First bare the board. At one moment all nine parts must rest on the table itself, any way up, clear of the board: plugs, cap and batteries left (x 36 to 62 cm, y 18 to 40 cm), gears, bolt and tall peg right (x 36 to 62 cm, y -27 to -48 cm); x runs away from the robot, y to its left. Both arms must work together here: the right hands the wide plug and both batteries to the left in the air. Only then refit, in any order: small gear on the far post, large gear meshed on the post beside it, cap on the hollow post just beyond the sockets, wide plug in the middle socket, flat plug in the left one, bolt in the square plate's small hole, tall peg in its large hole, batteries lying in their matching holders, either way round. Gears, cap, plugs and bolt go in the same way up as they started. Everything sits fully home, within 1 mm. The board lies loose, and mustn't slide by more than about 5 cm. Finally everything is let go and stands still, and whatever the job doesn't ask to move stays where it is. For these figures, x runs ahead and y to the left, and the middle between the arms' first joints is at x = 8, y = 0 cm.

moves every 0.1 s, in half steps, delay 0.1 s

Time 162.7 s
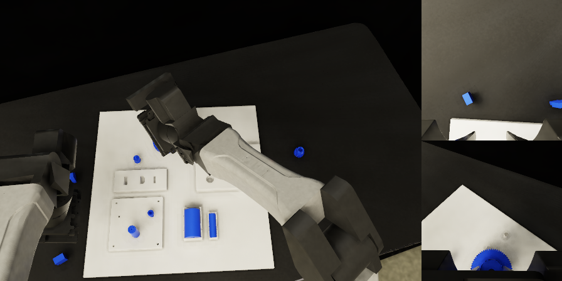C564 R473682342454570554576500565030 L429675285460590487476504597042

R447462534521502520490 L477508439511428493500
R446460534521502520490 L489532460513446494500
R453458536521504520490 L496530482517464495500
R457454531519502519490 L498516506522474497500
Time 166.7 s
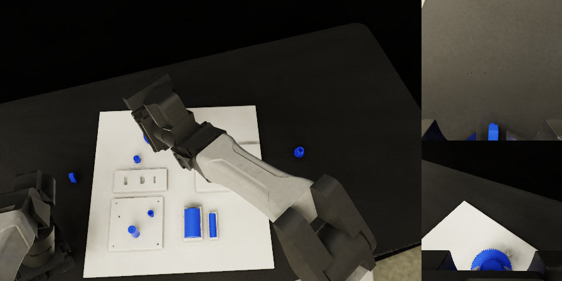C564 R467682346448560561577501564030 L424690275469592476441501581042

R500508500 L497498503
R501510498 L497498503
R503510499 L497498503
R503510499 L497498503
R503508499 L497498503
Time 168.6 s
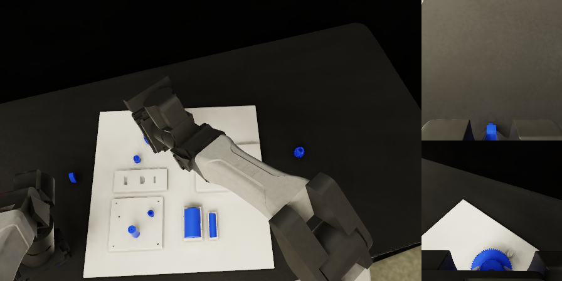C564 R467685347449561561577501564030 L423691276469592476441501580010

R498506499 L501502496
L501502496
L501502496
L501502496
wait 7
R500502500499500497490
hold
R500502500495500496490
R501502503492500493490
R499502502489500490490
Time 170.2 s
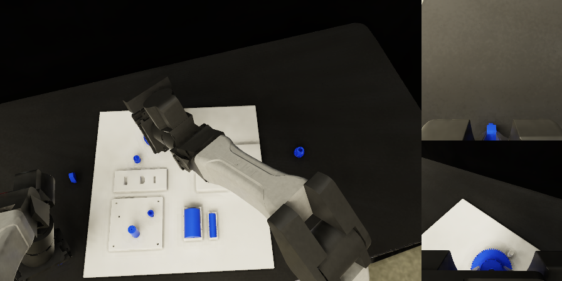C564 R467685347449562560577501564030 L423691276469592476441501580010

R500502500489500490490
R500500500489500490490
R500500500489500490490
R500498500487500489490
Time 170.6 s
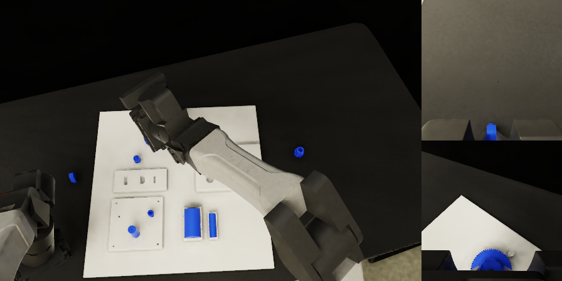C564 R466686347452567557577500564030 L423691276469592476441501580010

R501498498489500490490
R501498498489500490490
R501496498489500490490
R501500498490500492490
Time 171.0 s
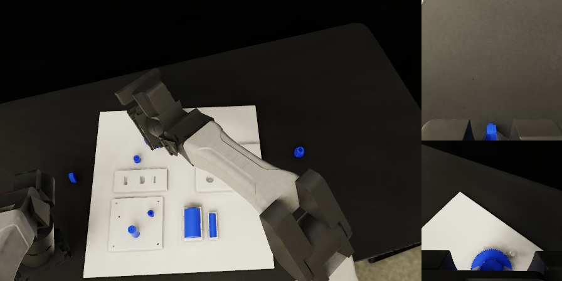C564 R466687347455572554577500564030 L423691276469592476441501580010

R501504498492500493490
R501508496495500496490
R501512496
R501512496
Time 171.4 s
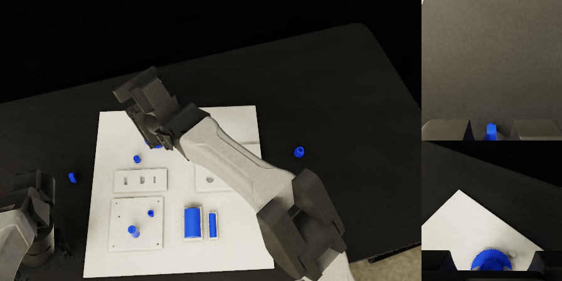C564 R466687347457574552577500564030 L423691276469592476441501580010

R503512497
R503512497
R501512496
R501512496
R501512496
R503512497
R501510496
R501510496
R501510496
R503510499
R503510499
R503510497
R501510496
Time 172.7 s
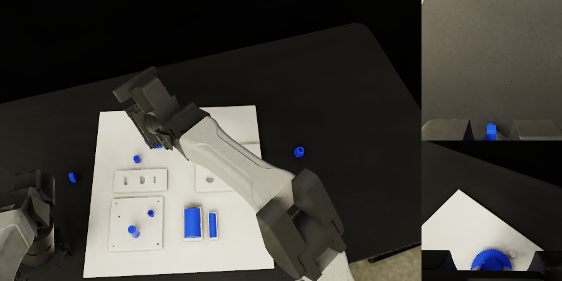C564 R466687347457574552577500564030 L423691276469592476441501580010

R501502498498500499506 L500490500
R502494501500500500500 L500478500
R502492501500500500526 L499444502
R501490498500500500525 L499408502
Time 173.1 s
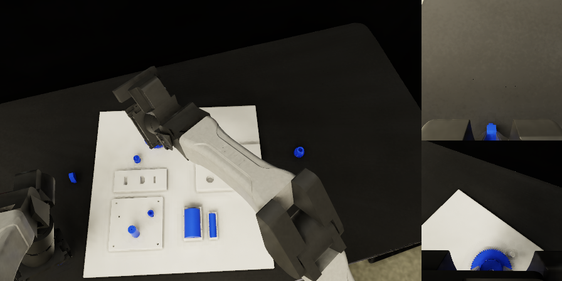C564 R466688347458575551577499564039 L424690275470592475440502580010

R499482497501500503516 L506384513504510499491
R499476497 L512374521508520501491
R501460498 L528398529510546497491
R501444496 L542420538512568496491
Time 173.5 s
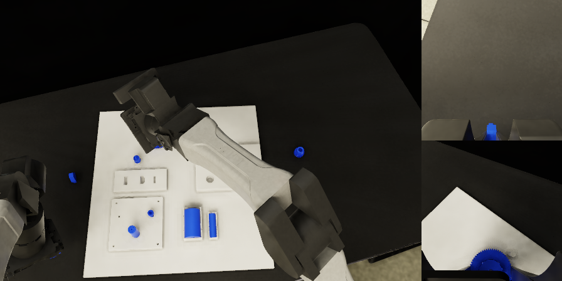C564 R466689348458575551577499564056 L423679279469592477444502583010

R503414492 L558438552515590495491
R503386491 L564444571522602493491
R507378498504502506479 L563444590531610492491
R512380502507504509479 L563442603536612489491
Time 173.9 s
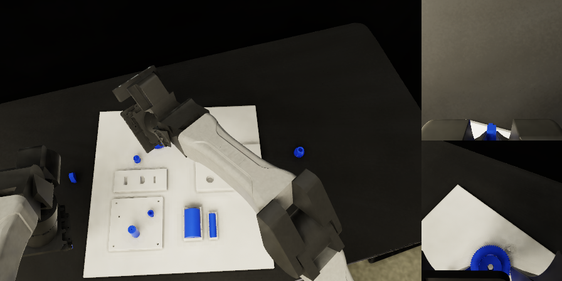C564 R467685346460577549577499564049 L430678281467593485478507597010

R549406494507510509493 L568440607538616488491
R586422486506516506508 L571438610538618488491
R633416483511524510500 L573438611536618487491
R650388502523532519500 L575442611536618487491
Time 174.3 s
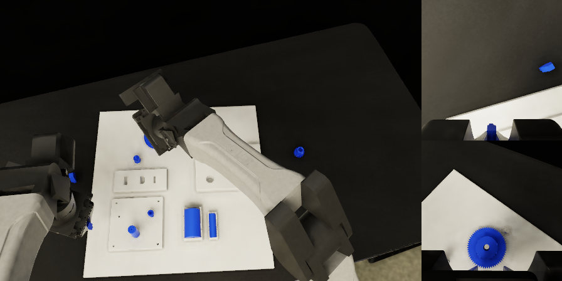C564 R479689339468584543579498562035 L440676293475596512535497594010

R655368519534538525500 L576454608533620486491
R659368518534540523500 L579466600530620487491
R656386515532540522500 L579468594527620488491
R651400511532536522500 L581462590529620489491
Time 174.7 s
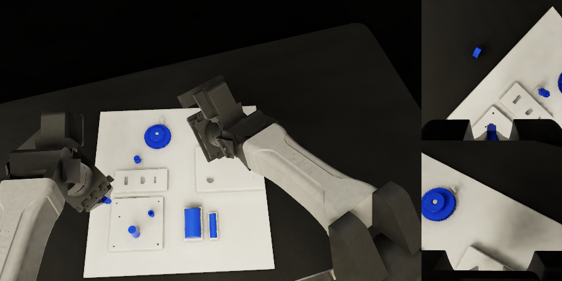C564 R505684337474583550587497549034 L447676305491596527572488568010

R649408506533534520500 L575458582529608489491
R649410504533534520500 L568460571527598488491
R642412506534532518500 L555488549522574491491
R633418507534526516500 L545518529515556493491
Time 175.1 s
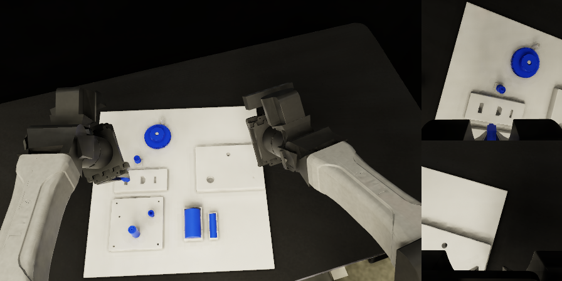C564 R537682333486581557596497527034 L455676318513593536595478523010

R596446511531518513500 L533532514510538495491
R562476511529508513500 L527538514512526496491
R520486516528498512500 L524530515512520496491
R497480520528494512500 L523516519514516496491
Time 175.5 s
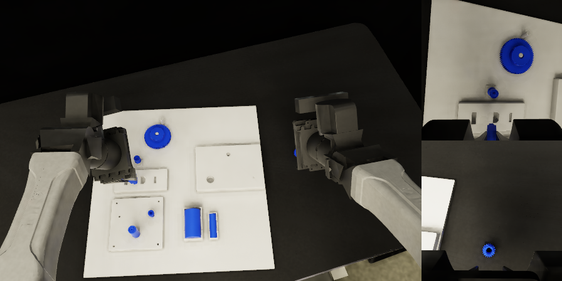C564 R553687330493580560599497516034 L457685316518593532596477513010

R485458531529494513500 L520496526516514497491
R485448535530496511500 L520484526516512497491
R487448529526496511500 L520482522514512496491
R490452522522496510500 L521484518511510498491
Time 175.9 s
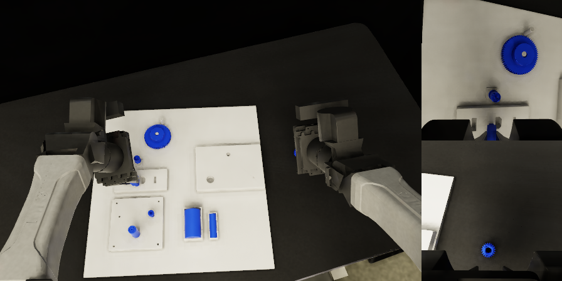C564 R552687332492577563599497516034 L457686317518592534597477512010

R490454518520496509500 L520484516511510498491
R490456516518496509500 L521484514511510498491
R493456513516496508500 L519484511510510497491
R496458511515498505500 L513486507507506498491
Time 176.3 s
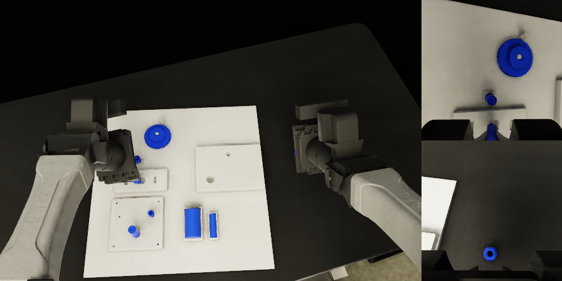C564 R551686332489575565598499518034 L459686318520591536597476508010

R499462510513498505500 L505486504
R498478506508500503500 L499488504
L497488501
R501508496 L498488499
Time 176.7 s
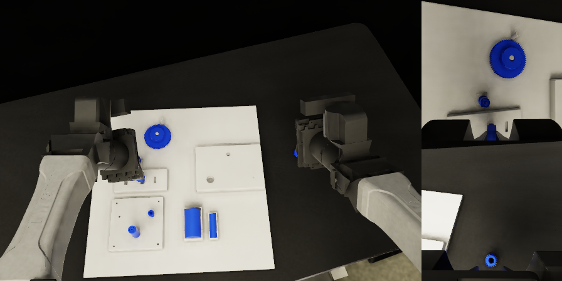C564 R551681335487570570598500518034 L460686319521591536597475506010

R502508494 L498488499
R502508494 L498490499
R502508494 L497488501
R501508496 L497488501
R501506496 L499488502
R501506496 L497488501
R501506496 L497490501
R501506496 L498494499
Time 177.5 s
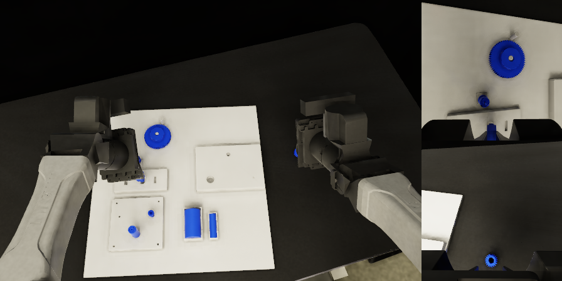C564 R551681334487570570598500518034 L460685319521590537597475506010

R501506496
R501506496
R501506496
R501506498
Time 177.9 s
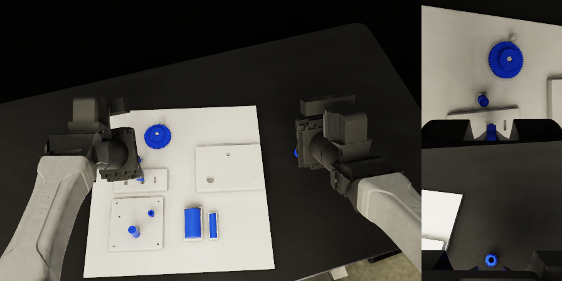C564 R551681334487570570598500518034 L460685319521590538597475506010

R501504498
hold
hold
hold
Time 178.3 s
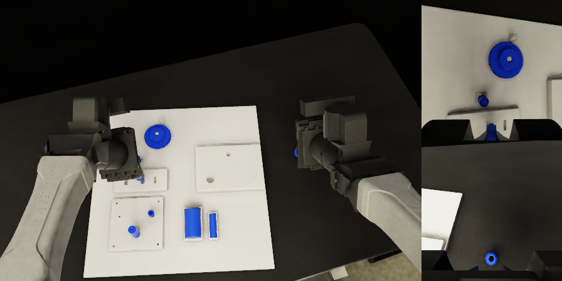C564 R551681334487571569598500518034 L460685319521590538597475506010

hold
R501510509 L499508497
R501518515 L499514497501500503491
R499530521 L499518497
R498532529 L499518502
R496522535511500500500 L499508510507500505491
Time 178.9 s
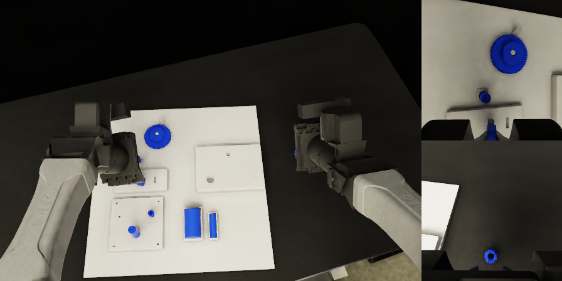C564 R551688333488575565598500518034 L460687317521591536597475506010

R496512535513500500500 L499506510505500504491
R496500530515500501500 L499506510
R496492524512500502500 L499506508
R497490520512500502500 L499506508
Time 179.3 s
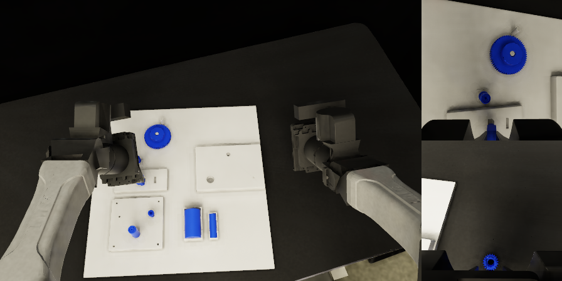C564 R551691335488574566598500518034 L460687318521590537597475506010

R498492518510500501500 L499508508
R498492516510500501500 L500506506
R498492516510500501500 L501506504
R498494512508500501500 L502506501
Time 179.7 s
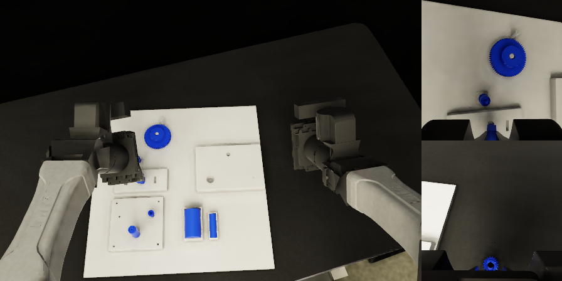C564 R551690336487573568598500518034 L460687319521590539597475506010

R499496508 L500506500
R501498504 L499506497
L499506497
L499506497
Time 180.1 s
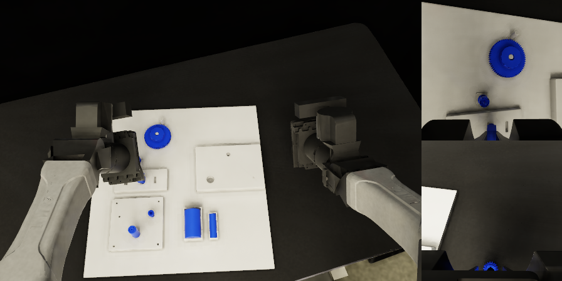C564 R550689338487571570598500518034 L460687319520590539597476505010

L498506499
L498504499
L500504500
L500504500
L500504500
L500504500
L500504500
L500504500
L500504500
hold
R501502498500500500483 L496504501
R500502500500500500483 L491504501
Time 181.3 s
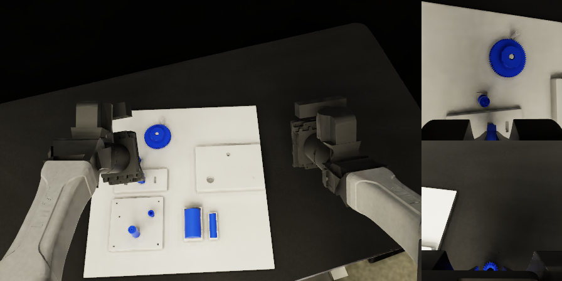C564 R550689338487571570598500518024 L460687319520590539597476505010

R502502501500500500476 L487504502
R502500501500500500485 L484506503
R500500500500500500487 L486506504
R500500500500500500488 L483504505
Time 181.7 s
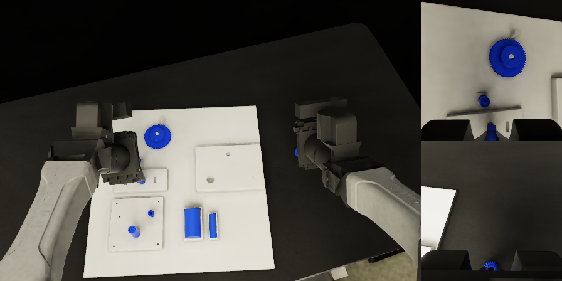C564 R551690338487571570598500518013 L460687319520590539597476505010

R499500502500500500488 L484504503
L486504504
L490502503501498504491
L492504504500498511491
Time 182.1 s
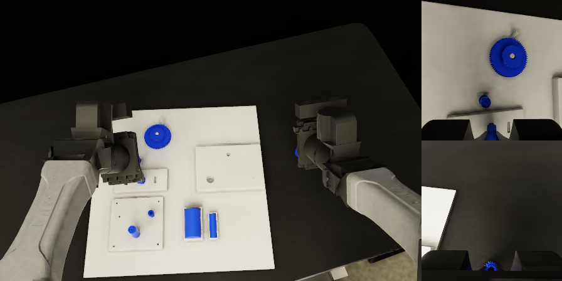C564 R551690338487571570598500518013 L460688319520590538597476504010

L497506503502498520491
L497508503501496526491
L497508501501496526491
L500506500503496522491
L498504499502496513491
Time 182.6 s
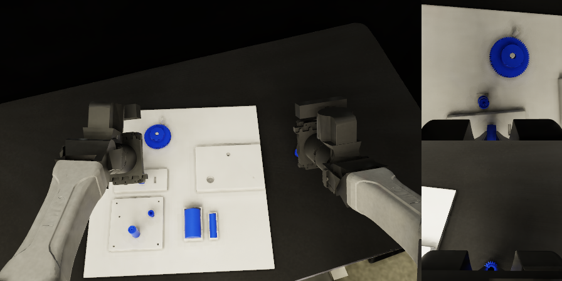C564 R551690338487571570598500518013 L460689319510592539599488504010

L498502499502496507491
hold
hold
hold
